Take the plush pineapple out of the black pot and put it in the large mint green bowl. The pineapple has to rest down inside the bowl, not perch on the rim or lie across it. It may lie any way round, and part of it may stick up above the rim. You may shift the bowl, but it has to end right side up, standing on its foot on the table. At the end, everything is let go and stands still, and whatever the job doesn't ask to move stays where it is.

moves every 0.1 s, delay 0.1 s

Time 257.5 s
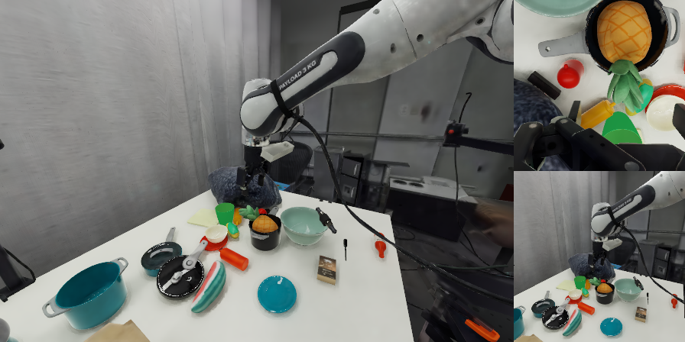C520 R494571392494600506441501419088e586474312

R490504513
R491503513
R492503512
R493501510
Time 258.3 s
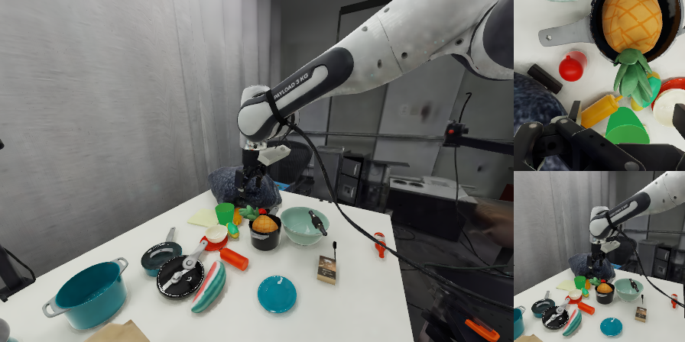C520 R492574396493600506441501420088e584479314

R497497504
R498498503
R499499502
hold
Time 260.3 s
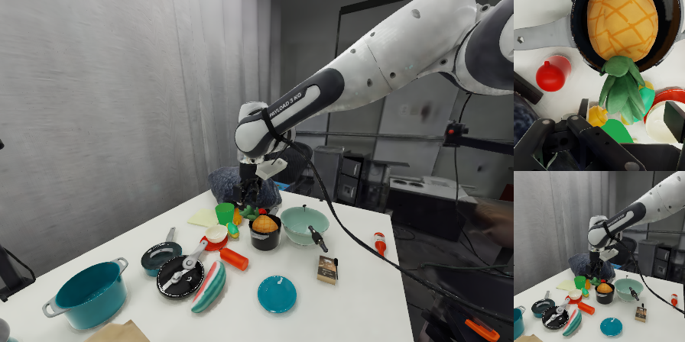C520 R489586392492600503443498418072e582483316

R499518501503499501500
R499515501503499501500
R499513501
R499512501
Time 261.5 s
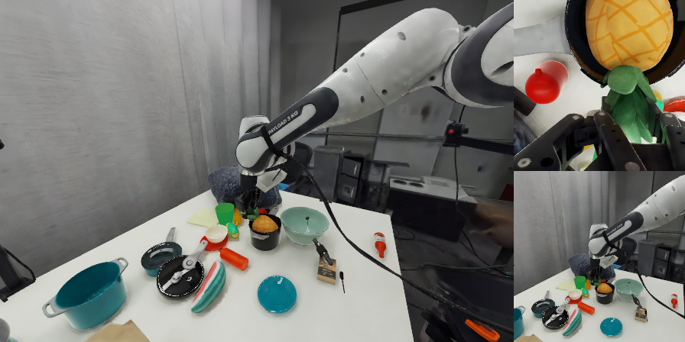C520 R489595392492600504444498417032e580487317

R501501499502499500472
R501501499501499499478
R502501499501500499480
R503500499501500499481
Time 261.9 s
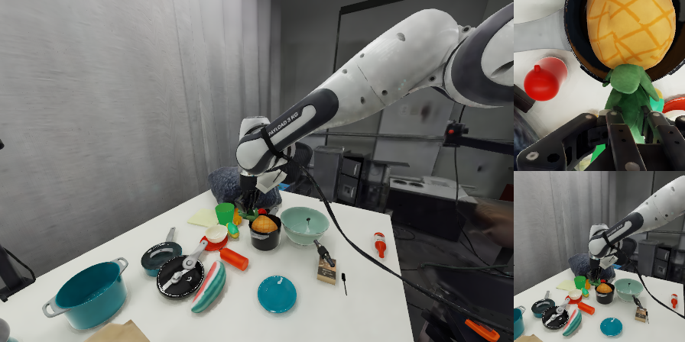C520 R488595393491599505444499417019e580487317

R503500499501500499481
R503500499
R503499499
R503499500
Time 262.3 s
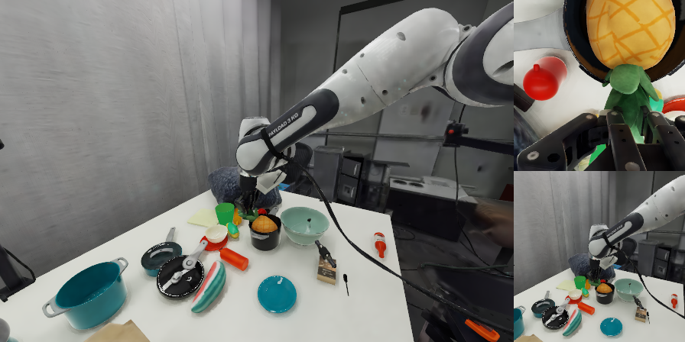C520 R488595392491599505445499417019e580487316

R503499500
R502500500
hold
hold
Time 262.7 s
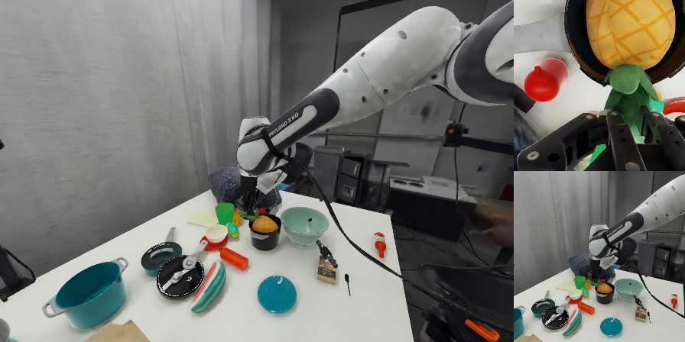C520 R489595392491599506445500417019e580487316

hold
hold
R500490500
R500481500
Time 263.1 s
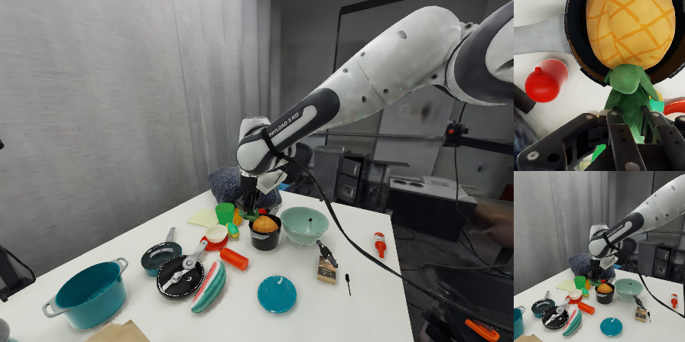C520 R489595392491599506444500417019e580486316

R500465500
R500451499
R502436498
R503426498500500501490
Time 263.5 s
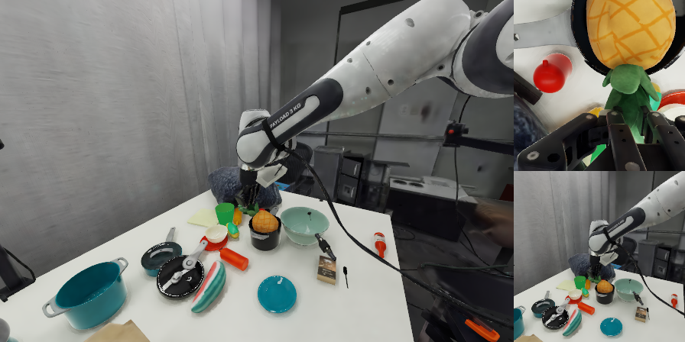C520 R489588393491599506444500417019e582483315

R516425498501500503490
R529429499502500505490
R543451497502500505490
R551470497502499506490
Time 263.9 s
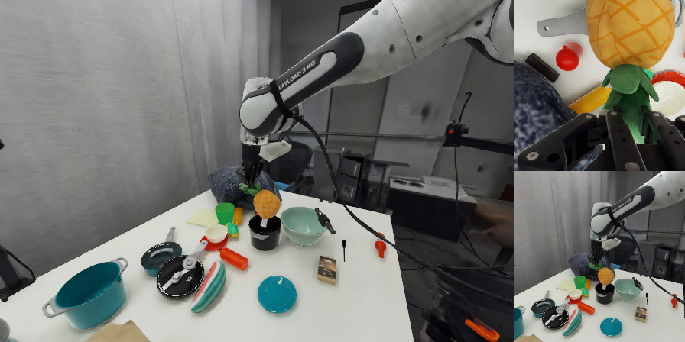C520 R492567394489599509443501418019e587472311

R554485497502498507490
R539494495501497506490
R537497495501497506490
R536497495502497507490
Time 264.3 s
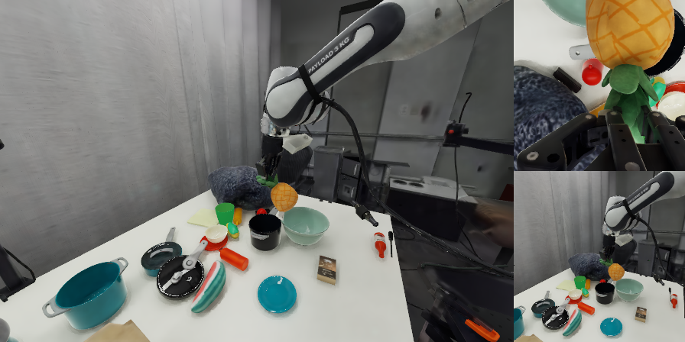C520 R507563395486598512442502418020e597461307

R537497497502497508490
R531496498502498507490
R528494498502498506490
R522493498502498506490
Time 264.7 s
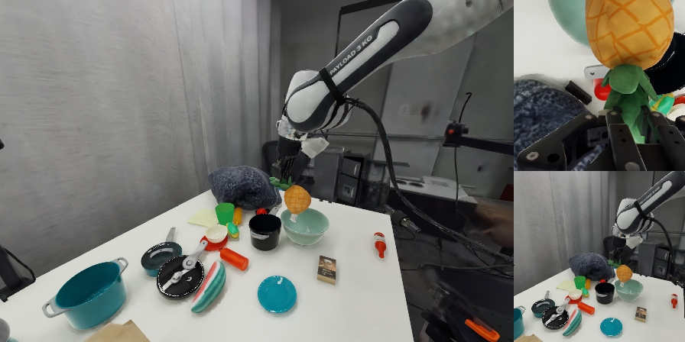C520 R518565395482597514443501418019e603456304

R517492499502497506490
R514492500501497506490
R511492501501497505490
R507492502501498505490
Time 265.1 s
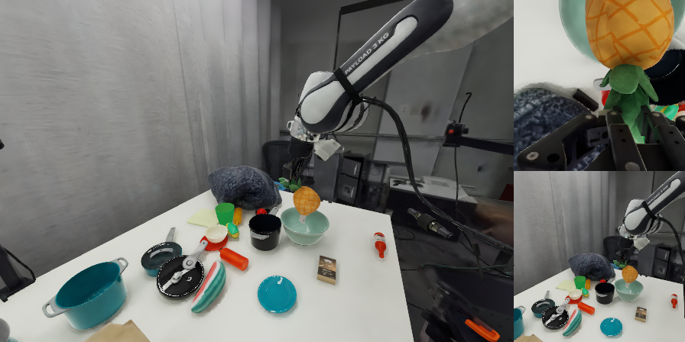C520 R526565395480597515443501418019e607452302

R504492502501498505490
R502492502501498505490
R501492503501498505490
R502492504502498504490
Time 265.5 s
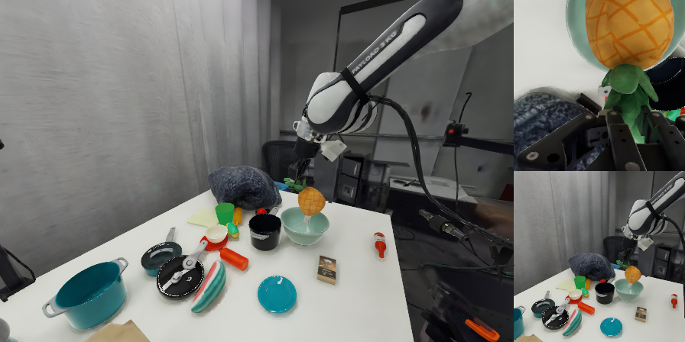C520 R529565394478596516443501418019e609451301

R499492504502497504490
R496491504501497504490
R494491503501497504490
R492491504501498504490
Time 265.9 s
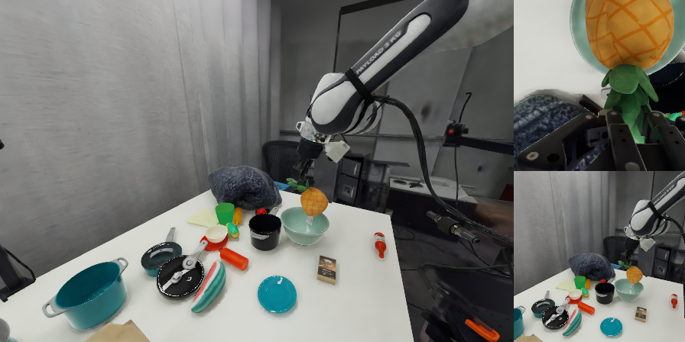C520 R532566394478596516443501418019e610450301

R492491504501498503490
R492491504501498503490
R493492504500498503490
R495494505
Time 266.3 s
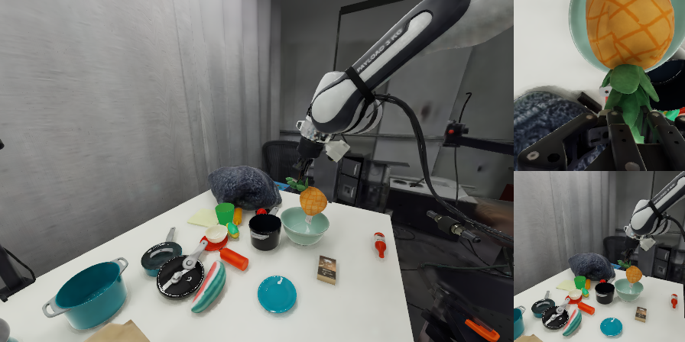C520 R531565394476596517444500417018e611450300

R496497504
R497499504
R498501502
R498502501
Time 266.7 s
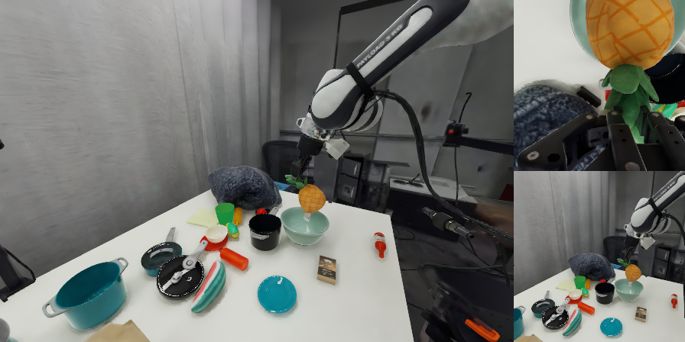C520 R530563395474595517445499417018e611450301

R499503500
R499503500
R499503500
R499503500
R499502500
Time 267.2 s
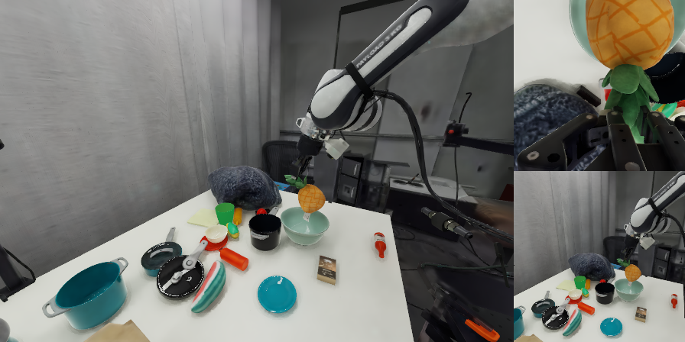C520 R530563395474595517445499417018e611450301

hold
hold
hold
hold
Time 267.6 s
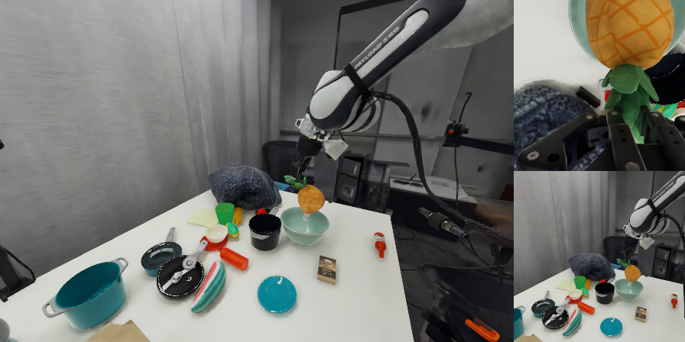C520 R529563396474595516445499417018e611451301

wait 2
R498514496
R494528492
R494532491
R493540493
R495540496
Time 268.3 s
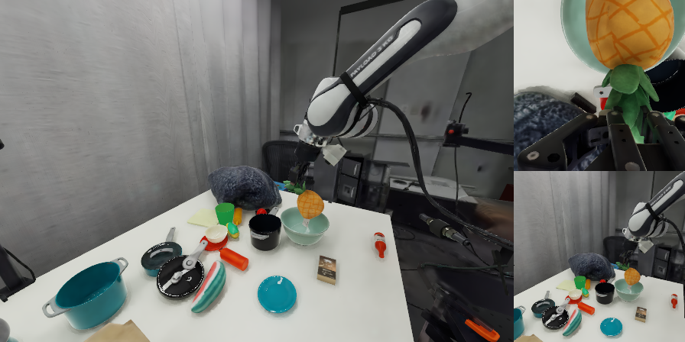C520 R528569394475596514445498416018e609452303

R497538497503501501490
R498527499503501501490
R499522499503501501490
R499517500503501501490
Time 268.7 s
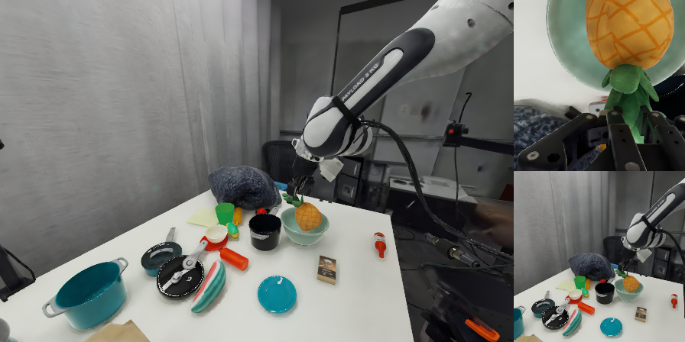C520 R528580393475596514445498417018e605456307

R499515500
R499514500
R499513499
R499512499
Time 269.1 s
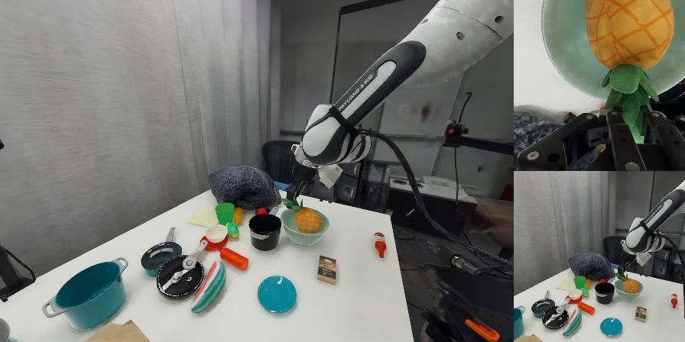C520 R527585393476596515444499417018e604458309

R499511499
R499510500
R499510500
R500507500502500501530
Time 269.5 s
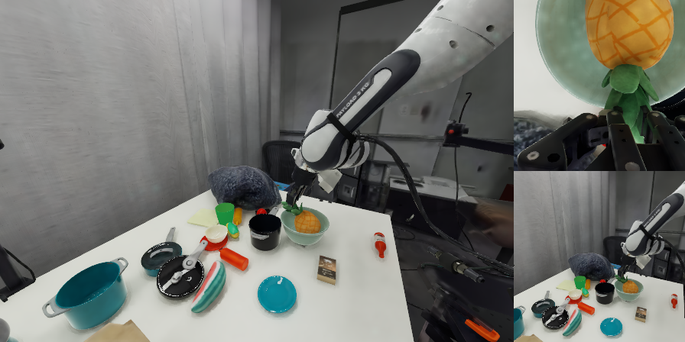C520 R527588393476596515444499417018e603459310

R499504500502500501530
R499501501503500501529
R499500501503499502520
R499500501503499501511
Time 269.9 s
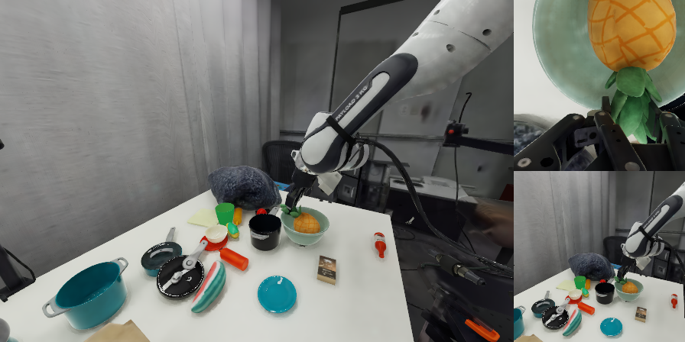C520 R527589392476596515444498417041e602460310

hold
hold
R502501499
R501501499
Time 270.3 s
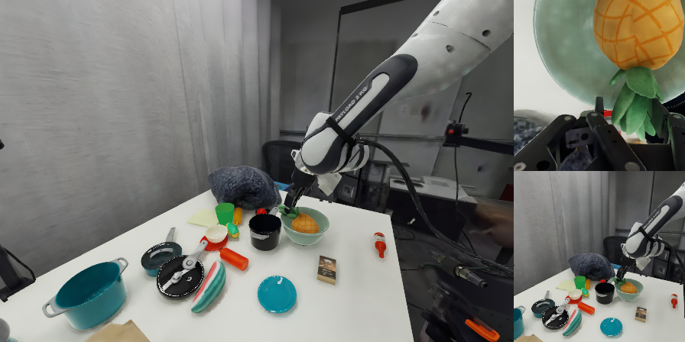C520 R527589393475595516444499417048e602460310

hold
hold
hold
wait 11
R501491500500500500540
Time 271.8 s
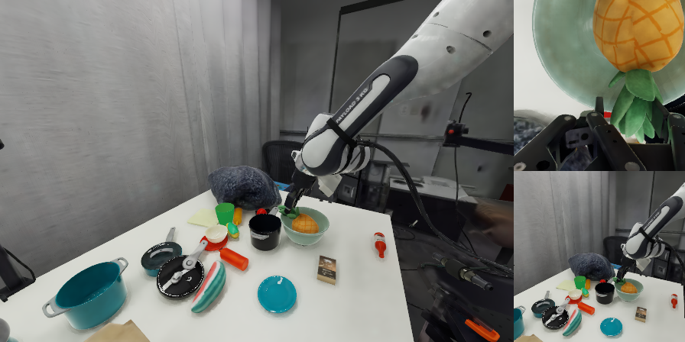C520 R527589393475595517445500417048e602460310

R501484500500500500540
R501463499500500500536
R501446498499500500527
R502432495498501499518
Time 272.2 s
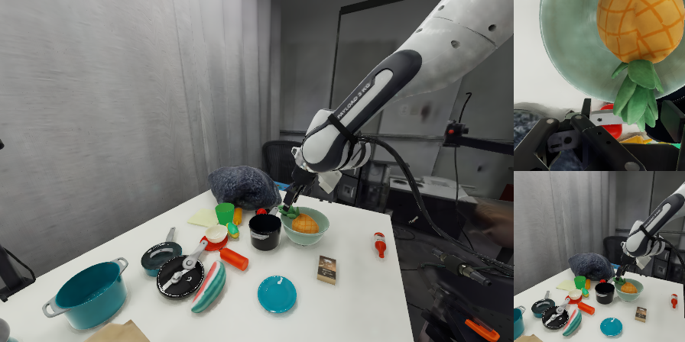C520 R527585394474595518445501417074e604458309

R503425494498501499509
R503444494
R503468494
R503490494497502499500
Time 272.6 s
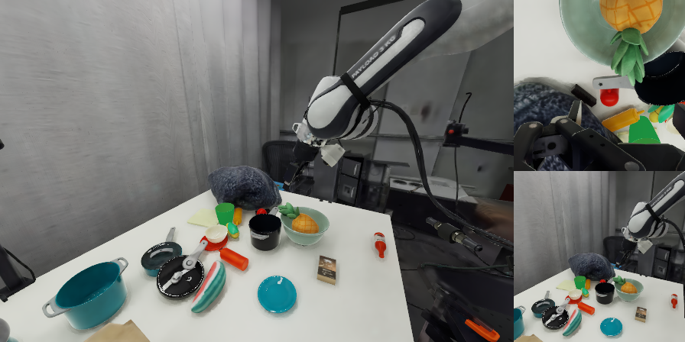C520 R526565394473595519446501416088e609451301

R503503495497502499500
R503507496497502499500
R502506496498502499500
R501504498
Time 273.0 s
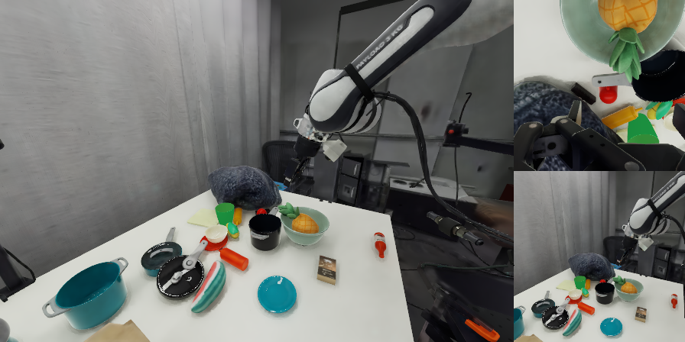C520 R527563393474595518445500416088e611450300

R500502499
hold
hold
hold
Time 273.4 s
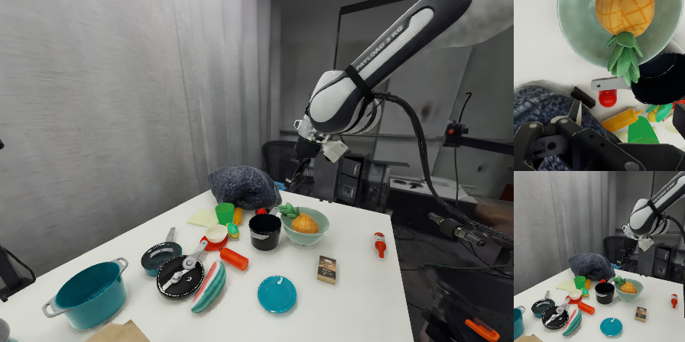C520 R527564392474595517444500417088e610450300

hold
hold
hold
hold
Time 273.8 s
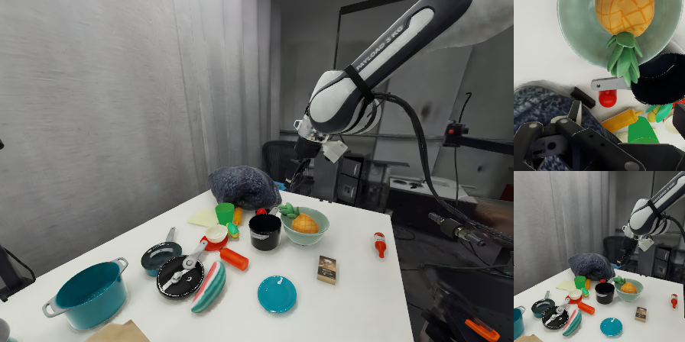C520 R527564392474595517444500417088e610450300

hold
hold
hold
hold
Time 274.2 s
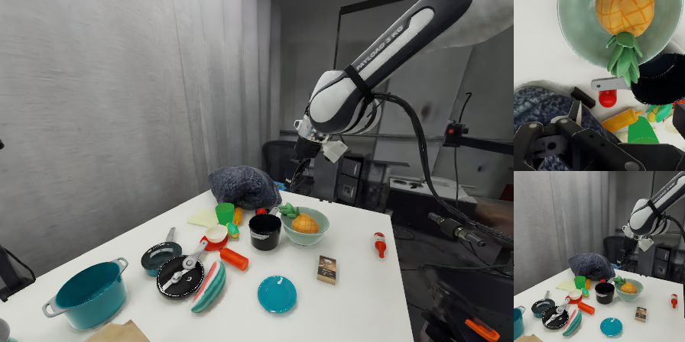C520 R527564392474595517444500417088e610450300

hold
hold
hold
hold
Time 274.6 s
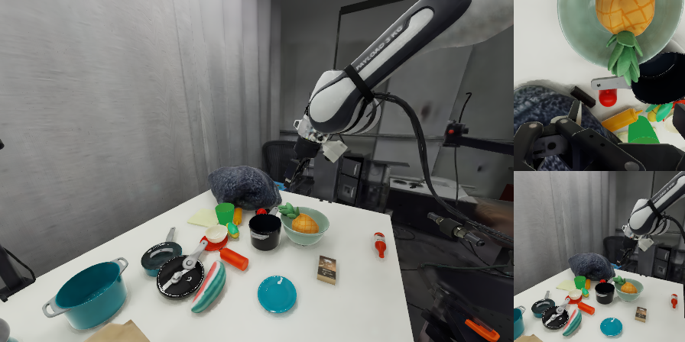C520 R527564393474595517444500417088e610450300

done
